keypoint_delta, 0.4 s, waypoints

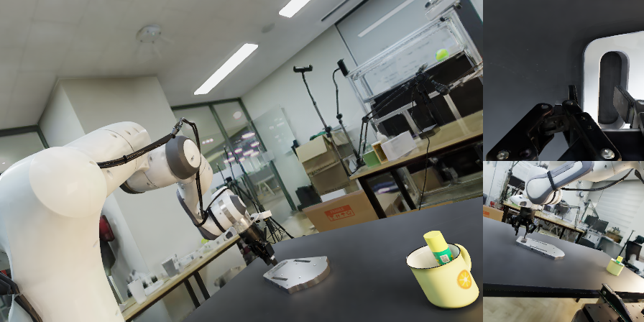R -37 334 1125, 18 98 8, 48 -1 -88, 39. Camera 378, 3 -6 100, 90 44 0

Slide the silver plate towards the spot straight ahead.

R499522498499500507503501499
